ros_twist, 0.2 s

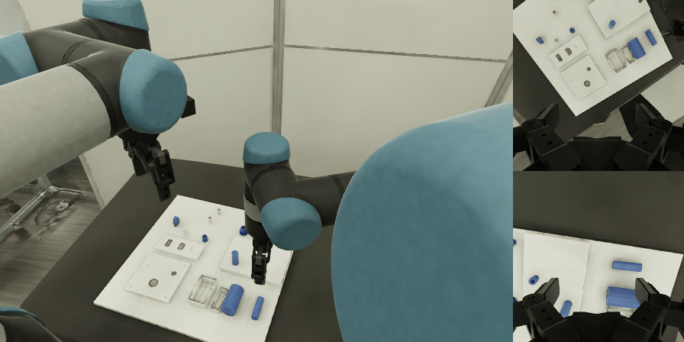R 353 60 102, 0 1 -100, -100 -1 0, 85. L 327 258 308, -1 0 -100, -65 -76 0, 85. Camera -123 -12 700, 79 14 -60, 18 -98 0

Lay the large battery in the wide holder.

right_twist: {linear: {x: -0.085, y: 0.115, z: -0.083}, angular: {x: -0.01, y: -0.03, z: -0.27}}
right_gripper: {position: 0.085}
left_twist: {linear: {x: 0.000, y: 0.000, z: 0.000}, angular: {x: 0.00, y: 0.00, z: 0.00}}
left_gripper: {position: 0.085}
